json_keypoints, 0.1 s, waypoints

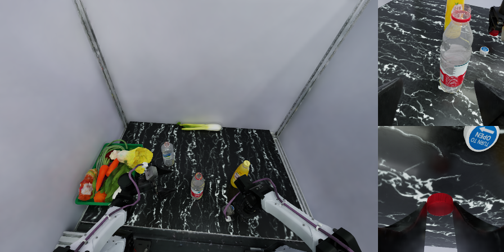R 186 -245 48, 0 1 -100, 94 35 1, 30. L 246 133 193, 42 -91 1, -91 -42 0, 88. Camera -64 42 868, 70 4 -72, 7 -100 1
{"right": {"points": [185.9, -246.4, 168.2, 162.9, -253.5, 48.0, 209.8, -235.8, 48.4]}, "left": {"points": [195.6, 242.2, 192.2, 196.7, 110.7, 193.2, 294.6, 155.6, 192.7]}}

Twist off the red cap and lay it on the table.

{"right": {"points": [183.8, -252.7, 144.4, 172.9, -258.6, 24.6, 191.7, -251.7, 24.3]}, "left": {"points": [178.8, 260.5, 191.1, 186.3, 129.1, 191.8, 281.2, 178.8, 178.5]}}
